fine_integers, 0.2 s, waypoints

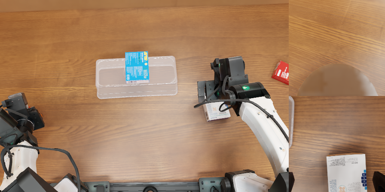R 322 -215 125, 42 3 -91, 8 -100 1, 96. L 276 426 81, 69 22 -69, 31 -95 0, 28. Camera 30 31 907, 33 -1 -94, -3 -100 0
32158,-21542,12485,-30547,-1238,-6811,9562,27647,42592,8104,-27426,-4367,-11827,2795

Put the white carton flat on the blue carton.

30569,-23477,11563,-30255,-1854,-7174,9660,27646,42589,8086,-27438,-4374,-11815,2492
